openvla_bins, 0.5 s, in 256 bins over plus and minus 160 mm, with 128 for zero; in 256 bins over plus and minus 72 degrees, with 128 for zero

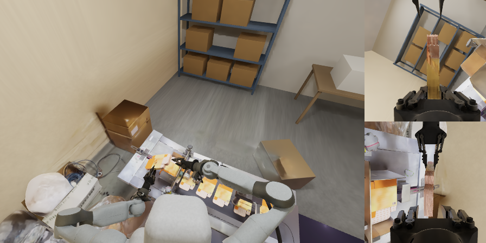R -54 284 1147, -71 2 70, -52 -69 -51, 49. L -204 343 1204, 29 -69 67, 45 71 54, 24. Camera 1362, 1 -70 -71

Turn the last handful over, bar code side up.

128 128 128 128 128 128 143 139 123 134 126 129 122 0
